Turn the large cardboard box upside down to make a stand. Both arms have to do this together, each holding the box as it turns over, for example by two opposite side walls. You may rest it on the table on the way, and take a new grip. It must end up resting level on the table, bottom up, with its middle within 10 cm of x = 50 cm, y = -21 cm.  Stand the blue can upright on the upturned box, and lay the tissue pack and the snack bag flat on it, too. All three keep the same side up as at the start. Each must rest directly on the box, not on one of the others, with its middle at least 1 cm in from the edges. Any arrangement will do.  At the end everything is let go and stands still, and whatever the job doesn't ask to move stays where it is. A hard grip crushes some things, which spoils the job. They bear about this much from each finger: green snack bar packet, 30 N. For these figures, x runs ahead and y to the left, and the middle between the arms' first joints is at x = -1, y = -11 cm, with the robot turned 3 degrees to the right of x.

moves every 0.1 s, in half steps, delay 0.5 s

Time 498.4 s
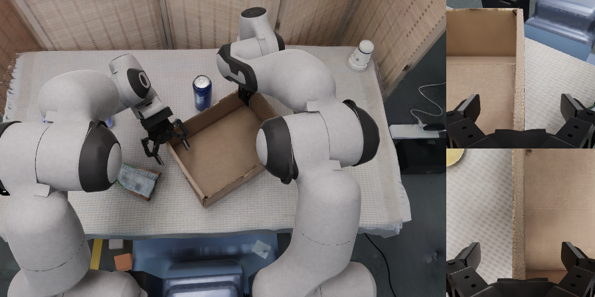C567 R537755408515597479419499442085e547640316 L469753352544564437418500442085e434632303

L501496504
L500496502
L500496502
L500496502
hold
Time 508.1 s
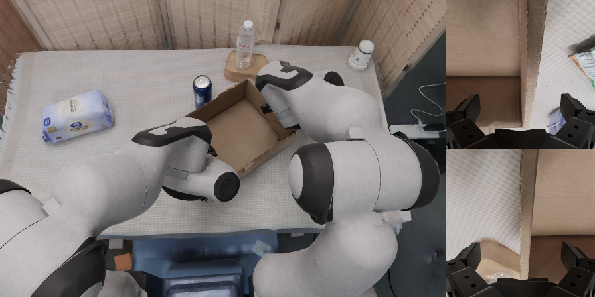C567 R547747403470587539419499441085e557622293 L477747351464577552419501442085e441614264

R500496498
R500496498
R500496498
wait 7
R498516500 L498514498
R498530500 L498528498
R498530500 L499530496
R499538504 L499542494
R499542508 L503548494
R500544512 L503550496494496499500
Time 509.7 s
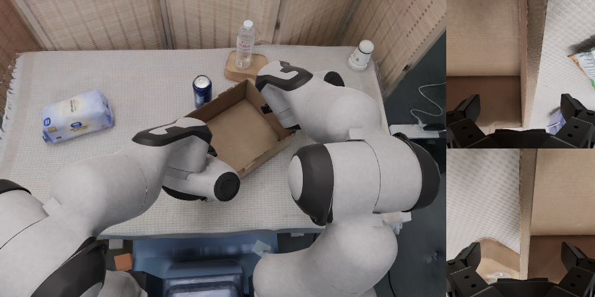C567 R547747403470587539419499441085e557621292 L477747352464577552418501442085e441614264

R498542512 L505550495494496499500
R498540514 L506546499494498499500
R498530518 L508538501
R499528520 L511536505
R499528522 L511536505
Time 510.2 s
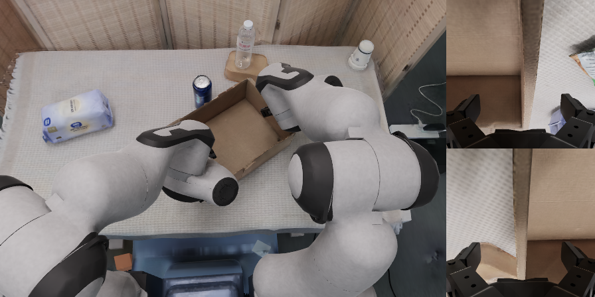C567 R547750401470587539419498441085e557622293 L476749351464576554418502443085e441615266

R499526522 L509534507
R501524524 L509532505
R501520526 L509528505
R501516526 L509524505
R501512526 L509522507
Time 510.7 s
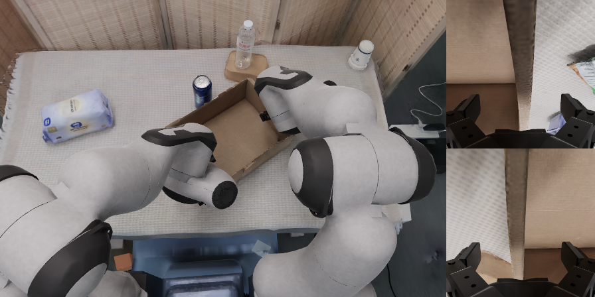C567 R547754400471588538419499441085e557623296 L475754350463576554418501443085e442616270

R501512526 L507520505
R501512524 L507520505
R501512522 L504518503
R502512516 L502512502
R501508510 L500504502
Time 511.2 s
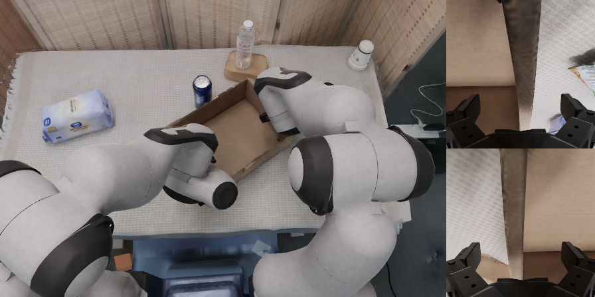C567 R546756399471588538420499441085e558624297 L476755350464576554418501443085e442616272

R501502504
L500492500
R499494496 L500490498
R499492494 L500492498
R499494494 L498492498
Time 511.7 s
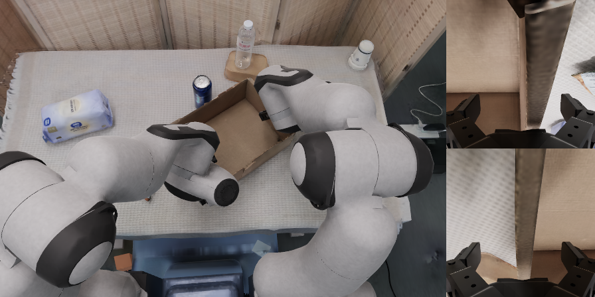C567 R547758403470587539419499441085e559626299 L477759351464578551419500442085e442617276

R499494494 L496492499
R501494494 L496492499
R501494494 L496492499
R501494494 L496492499
R499496494 L496494499
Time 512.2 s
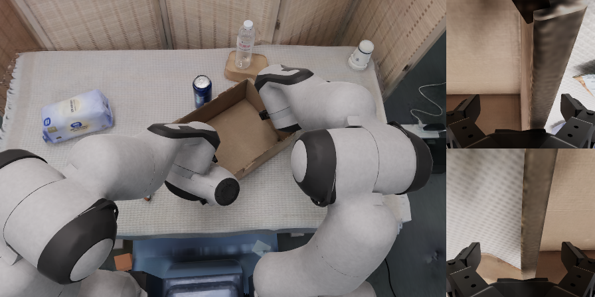C567 R547758403470587539419499441085e559626300 L477759351464578551419500442085e442618277

R499498492 L496496497
R499500492 L495498495
R499502492 L495500495
R499500494 L497502496
hold
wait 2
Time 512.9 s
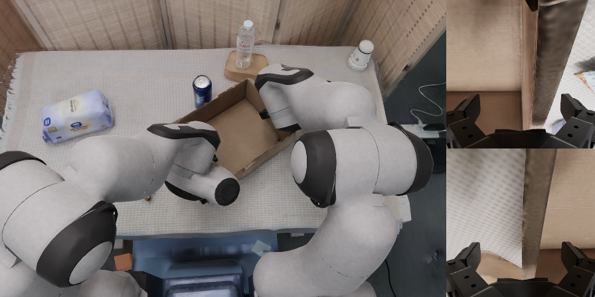C567 R547757403470587539419499441085e559626300 L477758352464577552419501442085e442617276

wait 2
R498502502500498500460 L502502500500500498460
R498502502500498500460 L502502500500500498460
R498502502500498500460 L502502500500500498460
R498502502500498500460 L502502500500500498460
R500500502500500500460 L502502500500500498460
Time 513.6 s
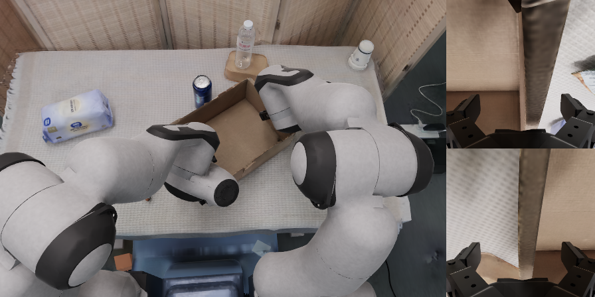C567 R547757402471587539419499441085e559626299 L476757351463577552418500442085e442617275

R500500502500500500460 L502502500500500500460
R500500502500500500474 L502502500500500500475
R500500502500500500488 L504500499500500500488
R500500502502500500488 L504500501498502500488
R500500502502500500488 L504500501498502500488
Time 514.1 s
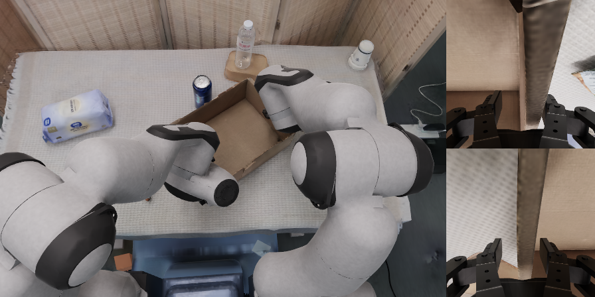C567 R547757402470587539420499440026e559626299 L476758351463577552419501442025e442617275

hold
hold
hold
hold
R500480502 L504480501
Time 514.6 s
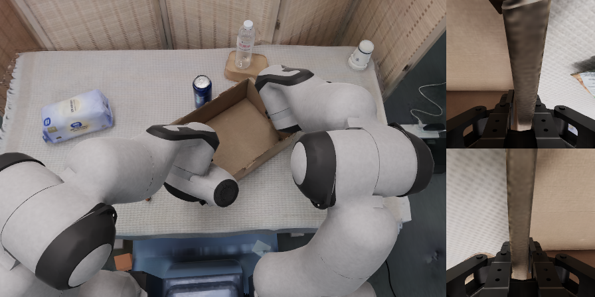C567 R547757402470587539420499441012e559626299 L476758351463577552419501441012e442617275

R501462504 L502462502
R501428504 L502428502
R500398502 L500398502
R499372496489502491490 L495366505493506495490
R498392488489504491490 L490392499493506495490
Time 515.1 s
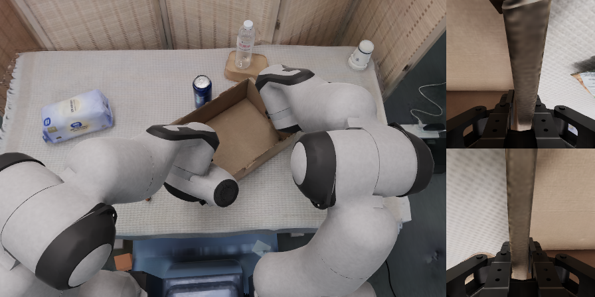C567 R547757402470587539420499441012e559625298 L476758351463577552419501441012e442617273

R495382480480508485490 L482384500487510490490
R496392470471510478490 L476396499478512485490
R501398466460514473490 L474398503469516480490
R503410463456518472490 L471410512465520478490
R505424465454518472490 L474426516463522477490
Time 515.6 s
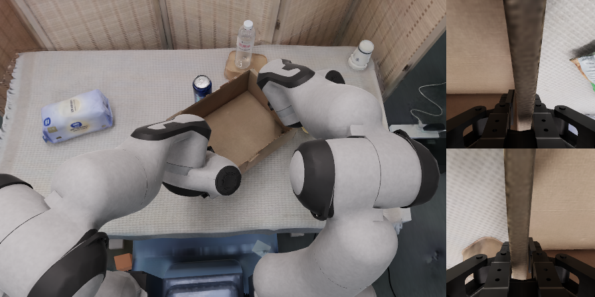C567 R548743405471588538420499440012e557621292 L478743353466581548419501441012e440614262

R511444462454520470490 L480446517459522479490
R517458463452522470490 L489458520457522480490
R524470465452522470490 L495466523453524482490
R526474466450522470490 L499474526453524482490
R528482470448524471490 L502484532451526484490
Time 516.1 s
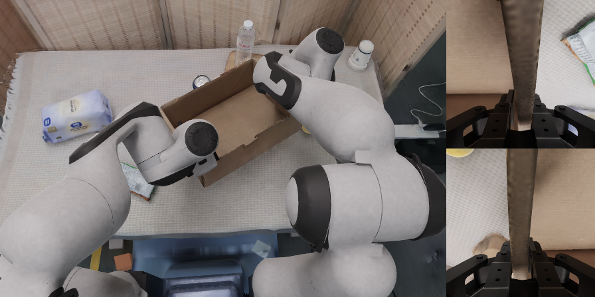C567 R547724402485597521415498447012e554617281 L473725356482592535415503448012e434613246

R531486474448524471490 L507494537450526485490
R533492473448524473490 L510504543448528485490
R533494475448524473490 L514510545446528487490
R535496475448524473490 L518516546446528487490
R535496475448524473490 L520518546446528487490
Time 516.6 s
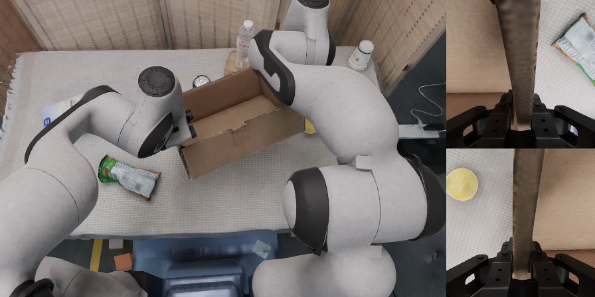C567 R548715394498600495409496459011e554617283 L468716359498599512409503460012e429613248

R533500473446524475490 L522522543444528489490
R531500474446524477490 L522524543444528489490
R529506474444522477490 L524528541442528490490
R527508476445522479490 L526534541442528490490
R523516477445520481490 L525542539442526492490
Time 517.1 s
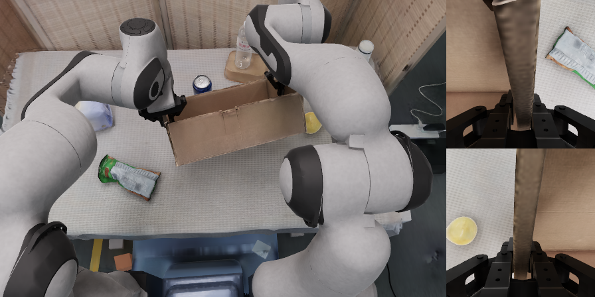C567 R550714387505593465404495473012e554623295 L466714364506598483404502473012e432614265

R521524477445520483490 L523550537442526492490
R517540478444520485490 L523564533441524494490
R515552478442518486490 L522578531439522494490
R514568482446514487490 L522594527445520493490
R511580488452512488490 L521606523449516493490
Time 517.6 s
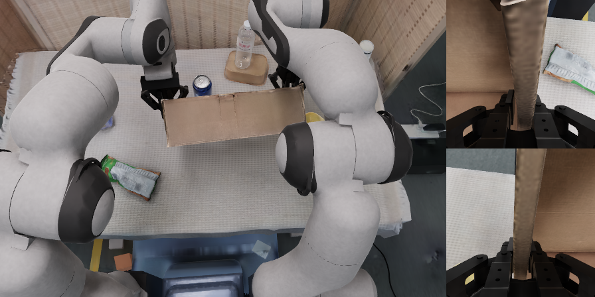C567 R553715381505579439401495486012e554632308 L467715369506590456401500486012e438621286

R507570493462508489490 L520594517459512493490
R506560497474506489490 L517584510471508494490
R504546499485502490490 L517568506481506494490
R502530502490502489490 L514554500487504496490
R500516500495502491490 L514536496489502495490
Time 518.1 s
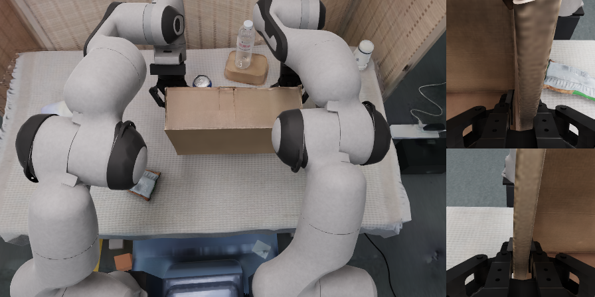C567 R556727376499554416400495498012e556649323 L468728374500570428400499499013e444642311

R500512500495500491490 L513532494491502495490
R500512500497500490490 L513532494493502495490
R500514502497500490490 L513534494494502497490
R500510502497500490490 L513530494494502497490
R500512500497500490490 L513530492494502497490
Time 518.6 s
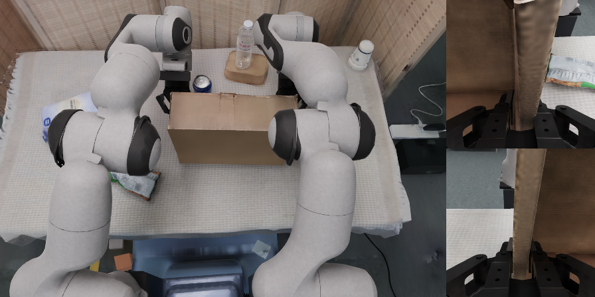C567 R556741375497546411400495501012e556662330 L469741376498562422400499502013e446656321

R500512500497500490490 L513530492494502497490
R500514502497500490490 L513532494494502497490
R500514500497500490490 L513534492494502497490
R500510500497500490490 L513530492494502497490
R500506502497500490490 L513524492494502497490
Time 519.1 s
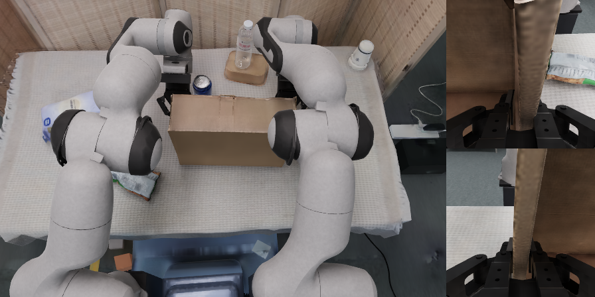C567 R556743375497545411400495501013e556664331 L469744376498562422400499502013e446658322

R500502502497500490490 L513520492494502497490
R500502502497500490490 L513520492494502497490
R500502502497500490490 L513520492494502497490
R500502502497500490490 L513520492494502497490
R500502502497500490490 L513520492494502497490
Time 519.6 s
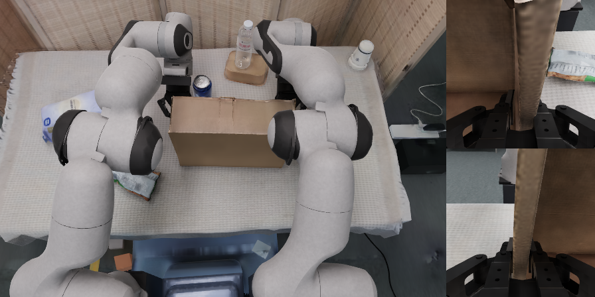C567 R556745375497545411400495501013e556665331 L469746376498562421400499502013e446659323

R500502502497500492490 L513520492494502497490
R500502502499500494490 L513520492494502497490
L513520492494502497490
L513520492494502497490
L513520492494502497490
R497506510500500500540 L513516504497502496540
R495508523498500502540 L510514515500504498540
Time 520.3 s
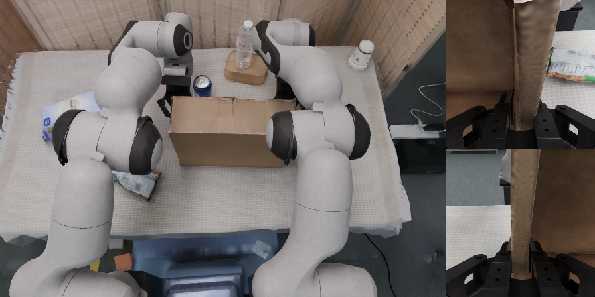C567 R556745375498544410400498501012e556666332 L469746376498562421400500502013e446659323

R495508523498500502540 L510514515500504498540
R500510518500500500540 L504512514500502500540
R512508533500502502534 L496504527498500500533
R521502552502504502521 L490496544498498502521
R527498563512500515508 L487490552504492503509
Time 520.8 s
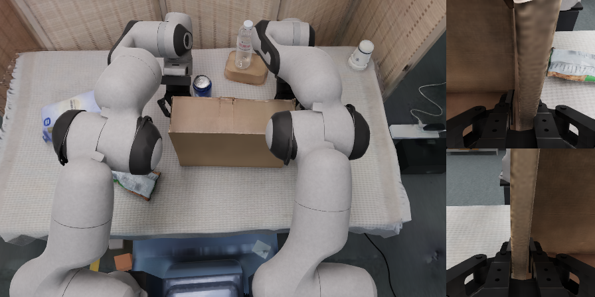C567 R556745376498544410400497501024e555667332 L470747376498562422400501502024e446660323

R528502571524498525500 L483488553511484507500
R534508570533496532500 L478488549515476508500
R537502564535496536500 L478484545519472510500
R541500563539494537500 L477480541521470509500
R542496559540492539500 L478472533521468507500
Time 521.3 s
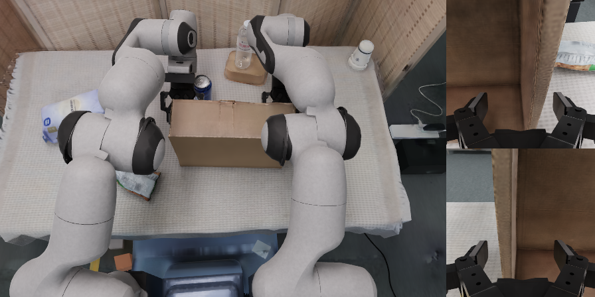C567 R553744382499545411400495498070e555674334 L472747382498565424400502504070e447664325

R545494552539490537500 L475466524521464505500
R546492544539490535500 L474464514519462504500
R547492536537488535500 L468464504518462502500
R548494530537486533500 L464464499516462500500
R554494523539484533500 L460466491516460498500
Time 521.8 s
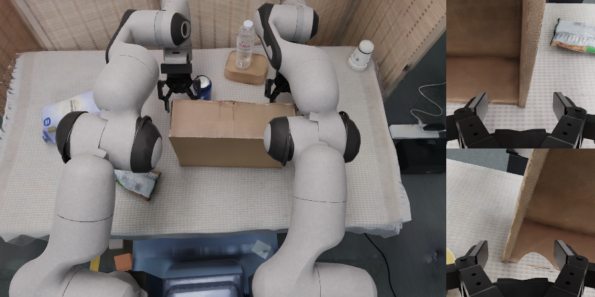C567 R556746394495561421404476488070e557679335 L470747392502575433400498494070e445664325

R555496519538484531500 L460466485516460498500
R558496514538484529500 L459468477516458496500
R560496508538482529500 L458468471515458494500
R561498506540482527500 L459468463513458492500
R563498502542480527500 L458470459513458492500
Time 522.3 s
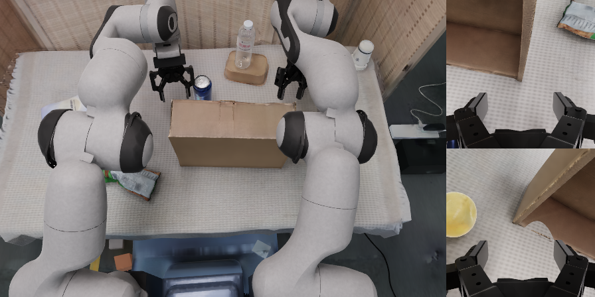C567 R562746407485578440415459467070e563669332 L465741401511586450403499476070e441652320

R563498490542480525500 L459472453513458492500
R566498477543478522500 L461476449513458490500
R559496456543478520500 L466480440513458488500
R552494439543478518500 L467484434513458488500
R540492420545478516500 L472490427512458486500
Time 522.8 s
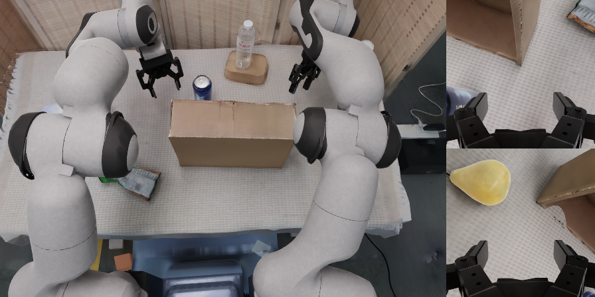C567 R570746414477588457428456447070e570659327 L459737402520591464409504460070e438641312

R530492409544478514500 L477494422512460486500
R521492400546478512500 L483496420512460484500
R514492397546478510500 L487498419512460484500
R510494396545478508500 L489502421512460482500
R508496396547478506500 L491504420512460482500
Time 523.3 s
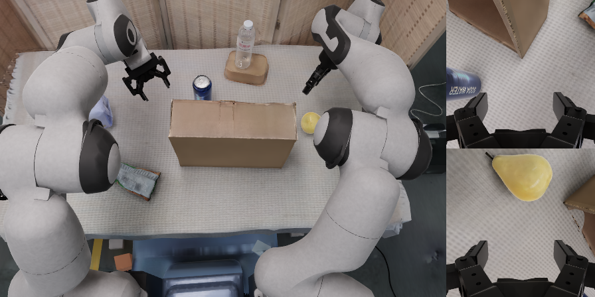C567 R579747416468592479445464425070e576647318 L452734399530593480419514444070e434629300

R504498397547478502500 L494506422511462480500
R504500397548480500500 L494508422511464480500
R501502399548480498500 L498512426511466478500
R499502399548480496500 L500514427511466478500
R495504400546482494500 L507518432509466479500
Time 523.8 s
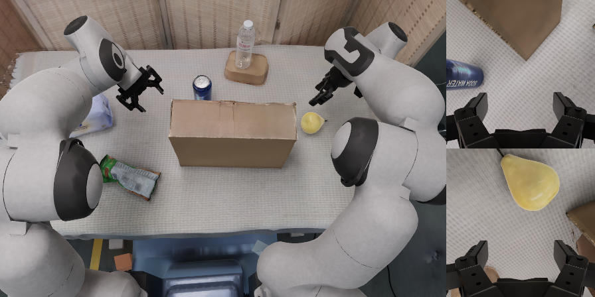C567 R581745405458591504463487408070e578632302 L450734390541591499435528429070e431620286

R493506402545482492500 L512520436509466477500
R489508405547482490500 L519522443509468477500
R486512407547484488500 L521524447509468477500
R484514409547484486500 L524526454509470477500
R482516412544486484500 L527526458509470475500
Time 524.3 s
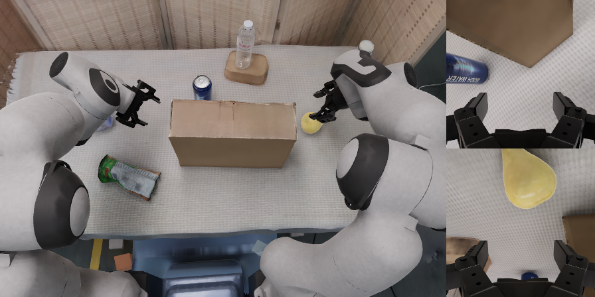C567 R579745396451583525475515404070e576624291 L450736383549586514452540422070e430617277

R480516414544486484500 L529526464509472475500
R479514418540488485500 L528526470507474475500
R486510429529490488500 L521520477504480481500
R489508435523494489500 L520520483502482484500
R492506443519496491500 L518518487502484484500
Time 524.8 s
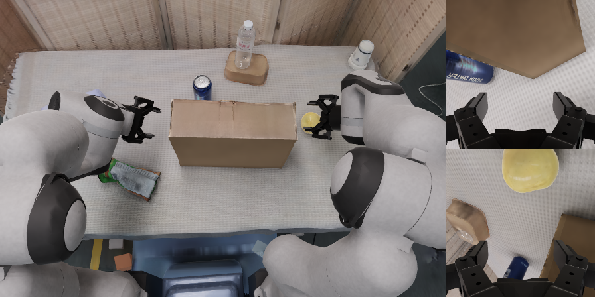C567 R573745387446569548488550414070e571619283 L454742376557576532476552418070e430615273

R491508445517496492500 L519518491502486484500
R493510444515498492500 L521520489502490484500
R497510448509500493500 L517518492500492486500
R499510448503500494500 L517518494498494488500
R497508448499502494500 L517518494499496490500
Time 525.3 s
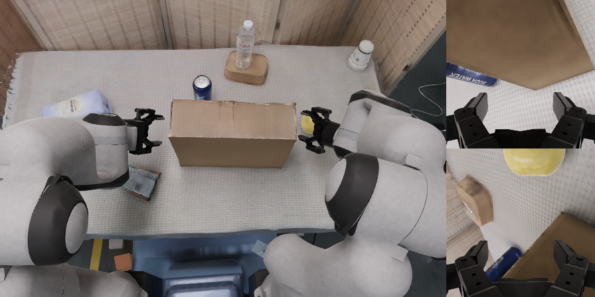C567 R568746381446560559496568427070e569618280 L457745373560568542490558419070e430615273

R495508448497502494500 L520518495499496492500
R498508452497504494500 L518514496499496492500
R502508453495502495500 L516512496499498492500
R504508455495502495500 L512508496499498492500
R507508459495502495500 L510506499499496492500
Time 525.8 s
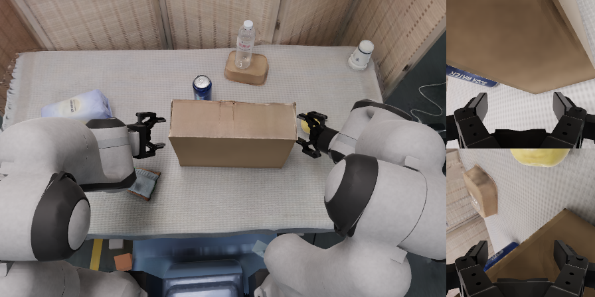C567 R565747379445554563499575434070e568617280 L459748372561565545496559420070e431616275

R507508459495502495500 L510506499499496492500
R507508459495502495500 L510506499499496492500
R507506461495502495500 L508506497499498494500
R506504471 L504506497
R504502483 L502504498
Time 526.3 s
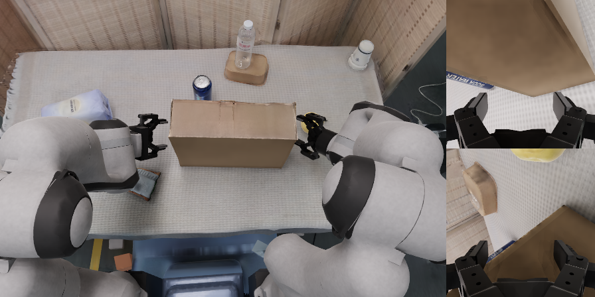C567 R564747378445554564499576435070e567617279 L460749372561565545496559420070e431616276

R501500496
hold
R499502508 L498496500
R501504508 L498496500
R501504508 L498496500
